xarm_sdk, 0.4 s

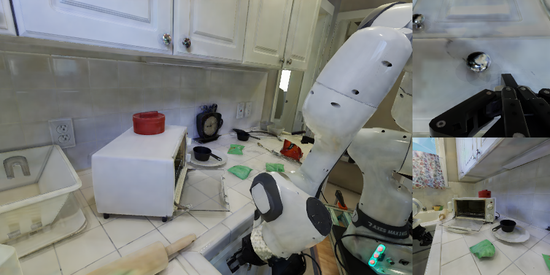R 396 184 -104, 47 -24 -85, 46 89 0, 0. Camera 348 647 435, 29 -90 -31, -94 -33 6
arm.set_servo_cartesian([395.5, 183.9, -103.6, 179.7, 32.2, 152.3])
arm.set_gripper_position(0)

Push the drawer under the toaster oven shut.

arm.set_servo_cartesian([425.4, 174.3, -106.8, 180.2, 31.9, 153.5])
arm.set_gripper_position(1)
